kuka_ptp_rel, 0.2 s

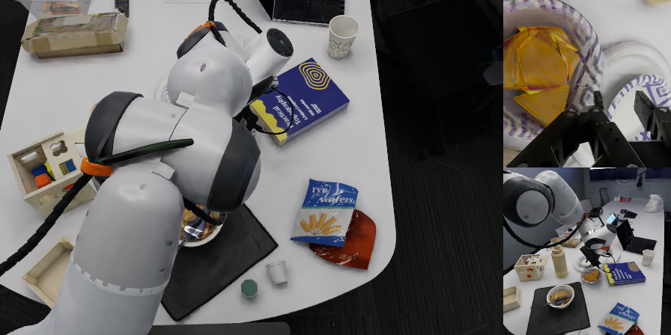R joints -26 54 10 -87 30 134 -20, 678 -120 100, 12 47 -87, 35 80 48, 36. Camera 12 -212 1087, 45 -1 -90, -2 -100 0

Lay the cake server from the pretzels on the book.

PTP_REL {A1 0.47, A2 -3.41, A3 -0.48, A4 -4.94, A5 -0.10, A6 1.40, A7 0.31}
